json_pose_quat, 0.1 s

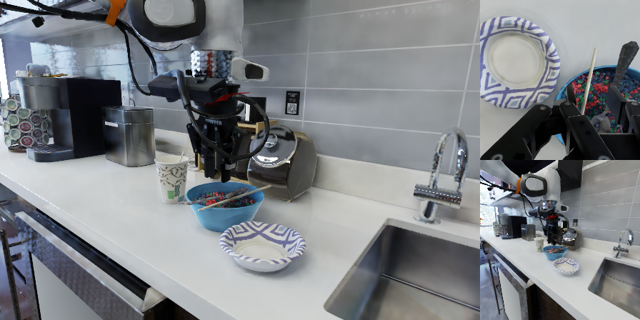R 447 -147 139, 5 2 -100, 17 98 3, 38. Camera -10 -430 294, 86 45 -23, 46 -89 2
{"arm": {"position": [0.447, -0.147, 0.139], "rotation": [0.026, 0.087, 0.996, 0.011], "gripper": 0.038}}

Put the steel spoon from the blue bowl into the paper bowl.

{"arm": {"position": [0.436, -0.116, 0.136], "rotation": [0.003, 0.158, 0.987, -0.001]}}
